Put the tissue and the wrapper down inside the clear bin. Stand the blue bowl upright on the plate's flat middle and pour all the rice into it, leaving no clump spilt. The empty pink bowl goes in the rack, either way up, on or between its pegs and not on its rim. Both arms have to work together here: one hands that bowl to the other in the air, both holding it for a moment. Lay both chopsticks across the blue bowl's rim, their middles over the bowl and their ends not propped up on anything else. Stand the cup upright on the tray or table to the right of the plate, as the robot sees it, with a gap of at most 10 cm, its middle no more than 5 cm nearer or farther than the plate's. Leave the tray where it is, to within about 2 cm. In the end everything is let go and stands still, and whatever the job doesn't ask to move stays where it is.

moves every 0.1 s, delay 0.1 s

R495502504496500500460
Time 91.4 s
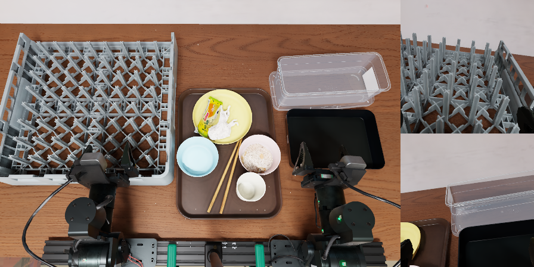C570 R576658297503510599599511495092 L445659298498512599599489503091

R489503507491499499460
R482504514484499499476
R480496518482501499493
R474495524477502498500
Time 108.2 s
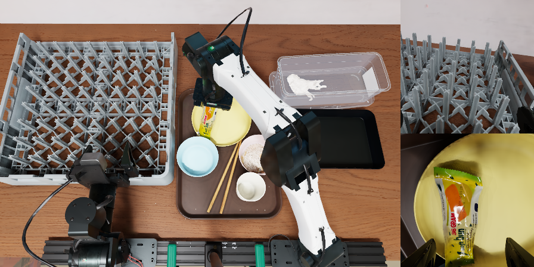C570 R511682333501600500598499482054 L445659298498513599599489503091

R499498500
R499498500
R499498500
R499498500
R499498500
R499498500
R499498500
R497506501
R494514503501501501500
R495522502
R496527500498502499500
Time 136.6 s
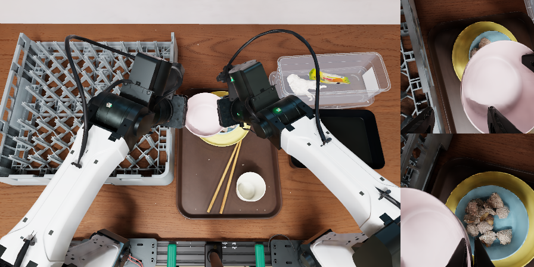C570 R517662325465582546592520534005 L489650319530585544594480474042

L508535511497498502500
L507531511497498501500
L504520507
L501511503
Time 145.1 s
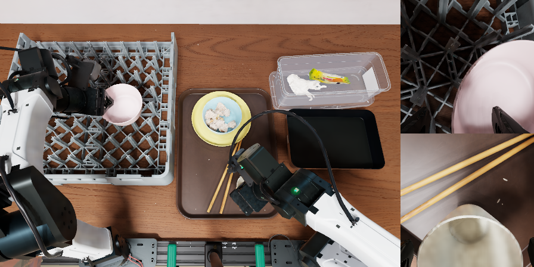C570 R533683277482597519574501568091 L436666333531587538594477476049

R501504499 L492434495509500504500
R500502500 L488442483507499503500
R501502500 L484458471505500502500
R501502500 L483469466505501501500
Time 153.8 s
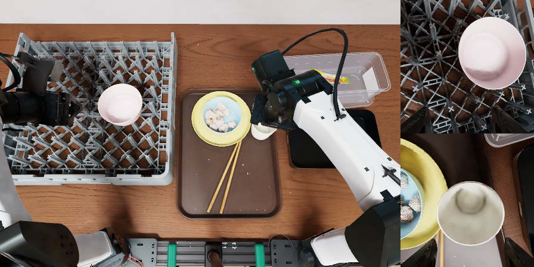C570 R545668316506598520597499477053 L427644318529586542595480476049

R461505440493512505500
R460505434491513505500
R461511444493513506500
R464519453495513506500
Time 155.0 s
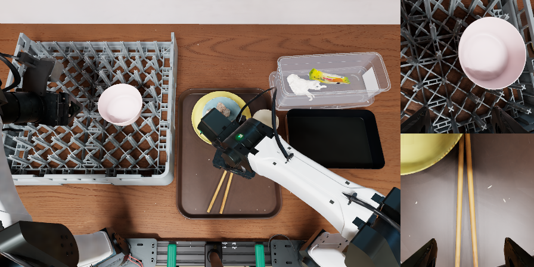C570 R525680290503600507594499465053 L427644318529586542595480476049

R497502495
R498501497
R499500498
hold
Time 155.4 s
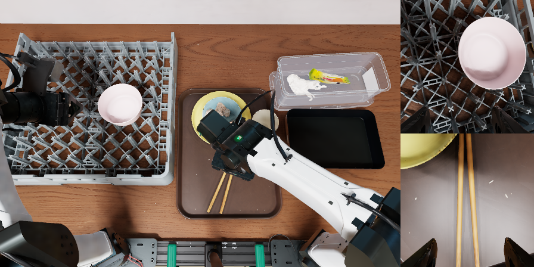C570 R524680288502600506593500464053 L427644318529586542595480476049

hold
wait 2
R499512499
R497523497
R497533495
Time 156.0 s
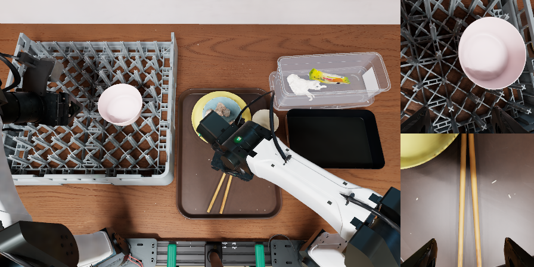C570 R523683288501600507593501464053 L427644318529586542595480476049

R499537494
R501533496
R502529497
R502521499
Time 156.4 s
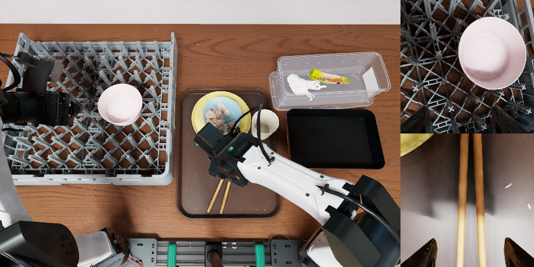C570 R522694287502600506594501465053 L427644318529586542595480476049

R502515499
R501508500
R500504501
R500501501
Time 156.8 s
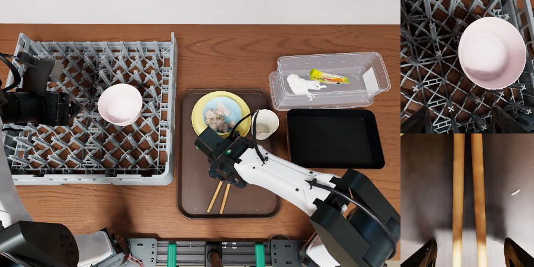C570 R522699287502600506593500464053 L427644318529586542595480476049

hold
hold
R500501501501500499460
R500501501501500499460
R501500501501500499470
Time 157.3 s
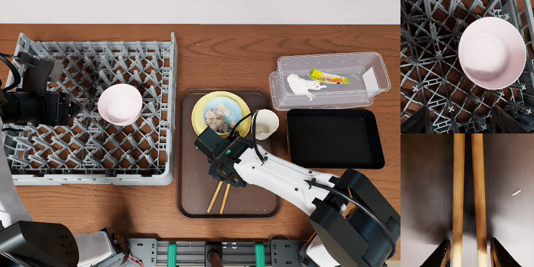C570 R522699286502600506593500464023 L427644318529586542595480476049

R501500501501500499486
R501500502501500499487
R501500501501500499487
R501500501501500500487
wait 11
R510488501501501500490
R519477502501503501490
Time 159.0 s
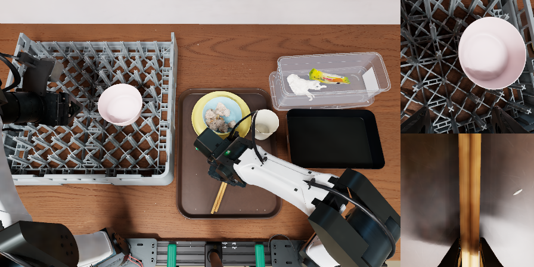C570 R522699286502600506593500464013 L427644318529586542595480476049

R514462505503502503490
R505451510505501505490
R497442507504499505490
R494435506503498505490
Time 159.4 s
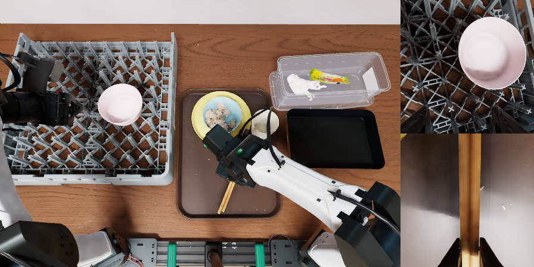C570 R527691286504600507592499462013 L427644318529586542595480476049

R491438517502496504490
R487444528501493503490
R484464551500490502490
R482484566499488501490
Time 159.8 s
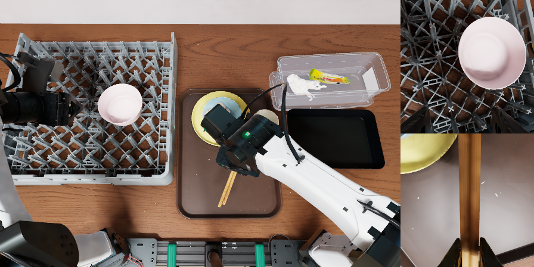C570 R524671294503600508594500465013 L427644318529586542595480476049

R484498575498486501490
R485499575498484501490
R485499569499485502490
R485502561499486503490
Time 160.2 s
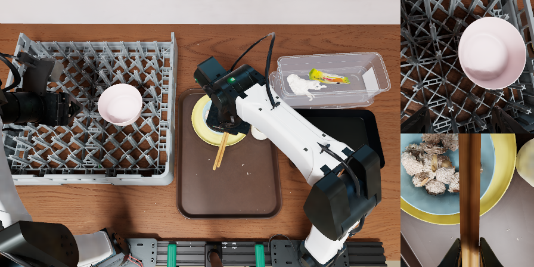C570 R520674320504600508597498474013 L427644318529586542595480476049

R490513538499489503490
R494524521499492503490
R496524508498494503490
R499525501497496502490
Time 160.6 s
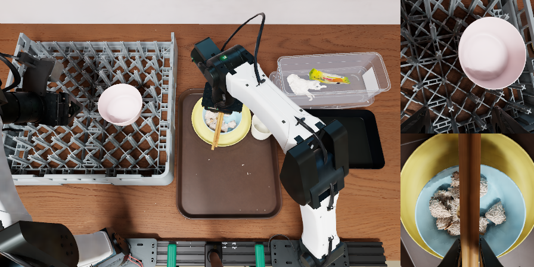C570 R517679330503600509598499481013 L427644318529586542595480476049

R501522498496497502490
R501518497496498502490
R501510498496499502490
R500506498497499502490
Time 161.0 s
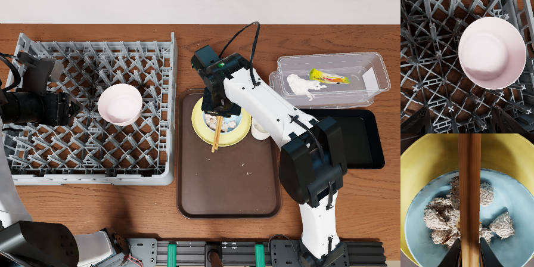C570 R517685330503600509599498483013 L427644318529586542595480476049

R500504499497499502490
R500503499497499502490
R500502499497499502490
R500502499497499502490
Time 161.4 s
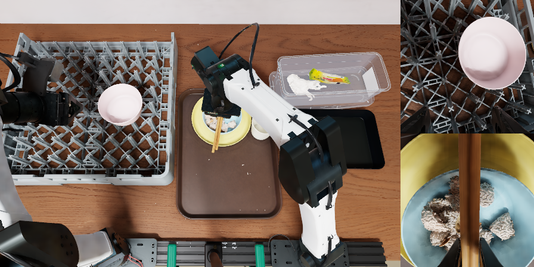C570 R518686330503600509599498483013 L427644318529586542595480476049

R500501500497499502490
R499500500498499502490
hold
R499499501
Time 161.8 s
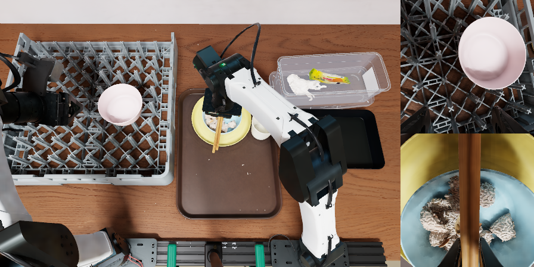C570 R518686329501600507599500484013 L427644318529586542595480476049

hold
hold
R499499501500501500532
R499499501500501500532
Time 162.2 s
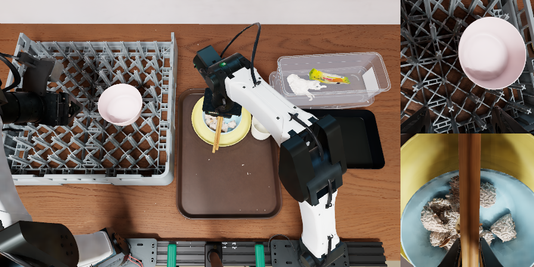C570 R517686330501600507599500484018 L427644318529586542595480476049

R499499501501501500521
R500497500
R500497500
R500497499
R498473502504500502500
R496449505507500505500
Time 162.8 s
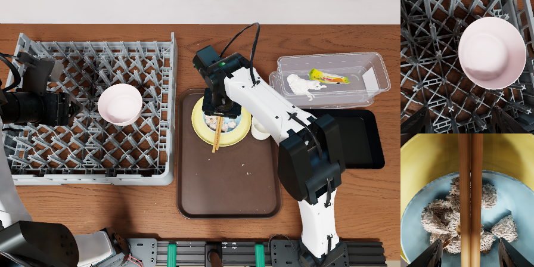C570 R518687330501600506599499484044 L427644318529586542595480476049

R500432508510500504500
R504423508513501502500
R517437492513499501500
R529455477513497500500
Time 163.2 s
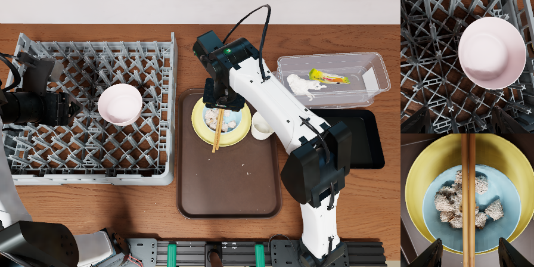C570 R518669329500599511599502484044 L427644318529586542595480476049

R545470458512495498500
R553477452515493498500
R559477449517491497500
R561475450519491496500
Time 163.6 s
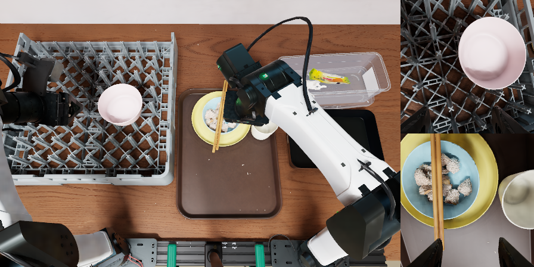C570 R531662316498598522599504488044 L427644318529586542595480476049

R559476454519491495500
R556479456518491494500
R546485465515492494500
R537489473512492494500
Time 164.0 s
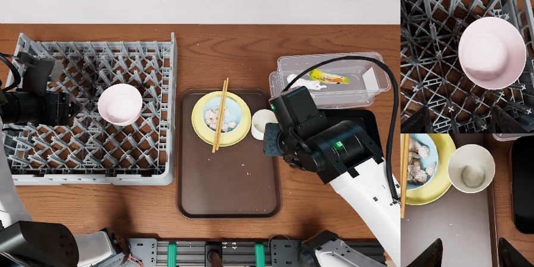C570 R549653299497591541600505495044 L427644318529586542595480476049

R522497486507494494500
R512502493503496495500
R507506497500497496500
R506506498500499496500
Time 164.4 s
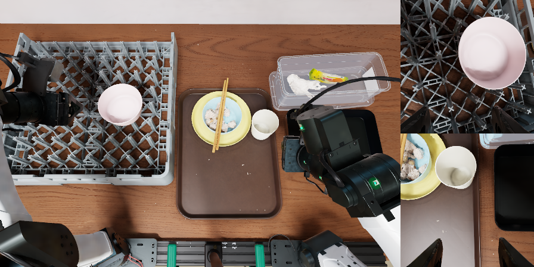C570 R555650294497588548600503501044 L427644318529586542595480476049

R505505498500499497500
R504505498
R503502499
R502500500
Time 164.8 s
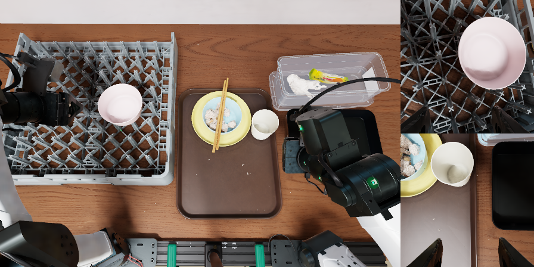C570 R556651294498588547600501501044 L427644318529586542595480476049

hold
hold
hold
hold
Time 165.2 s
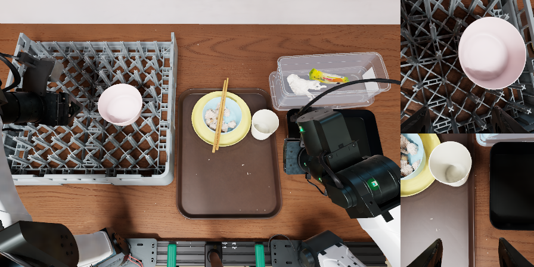C570 R556651294499588548600500502044 L427644318529586542595480476049

hold
hold
hold
hold
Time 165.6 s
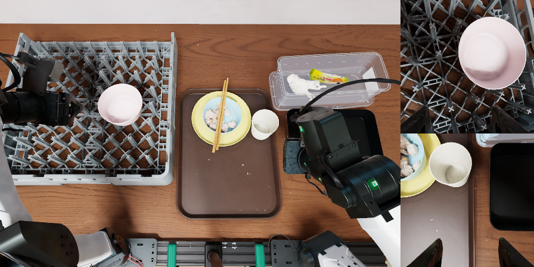C570 R556651294499588548600500502044 L427644318529586542595480476049

hold
hold
hold
hold
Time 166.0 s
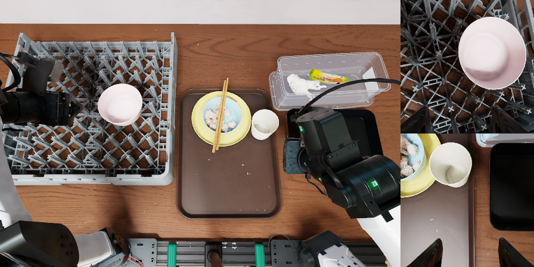C570 R556651294499588548600500502044 L427644318529586542595480476049

hold
hold
hold
hold
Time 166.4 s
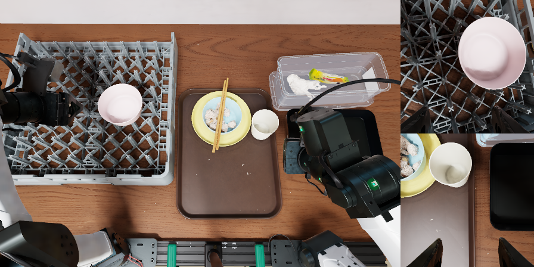C570 R556651294499588548600500502044 L427644318529586542595480476049

done
